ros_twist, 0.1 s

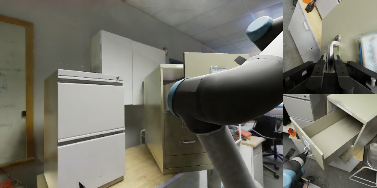R 254 -164 541, 71 23 -67, 70 -36 62, 11. Camera -27 518 539, 80 -59 3, -59 -80 -2

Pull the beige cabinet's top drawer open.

twist: {linear: {x: -0.009, y: 0.005, z: 0.000}, angular: {x: 0.00, y: 0.00, z: 0.00}}
gripper: {position: 0.000}
